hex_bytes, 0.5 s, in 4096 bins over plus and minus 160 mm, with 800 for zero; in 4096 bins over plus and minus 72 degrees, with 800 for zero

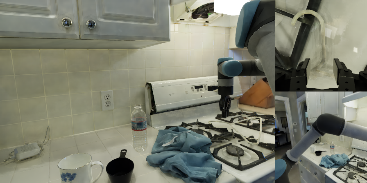R 468 288 919, 2 100 -4, 69 1 72, 34. Camera 359, -1 16 99, 100 4 0

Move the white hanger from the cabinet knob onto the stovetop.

7D97FD7638008008009A0
